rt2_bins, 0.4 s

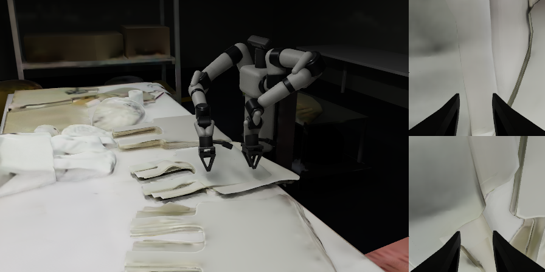R 366 285 102, 3 30 -95, 27 91 30, 33. L 183 331 105, 1 18 -98, 8 98 18, 33. Camera 937 1751 820, -33 -88 -34, -94 35 0

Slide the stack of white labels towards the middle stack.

0 135 113 136 123 136 107 158 128 132 136 128 128 128 158
